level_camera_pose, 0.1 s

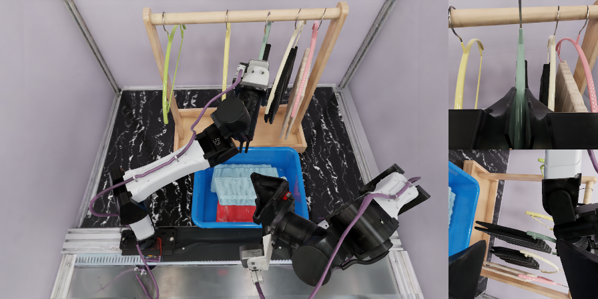R 67 519 188, -77 32 56, -19 -94 28, 87. L 83 452 492, 24 -27 93, 97 -1 -25, 11. Camera 957, -1 87 50, 100 1 0
R517630297423532556481406528087 L521613373524473593597499475011

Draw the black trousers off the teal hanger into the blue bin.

R517630297423532556481406529088 L516617367524490597597503477000
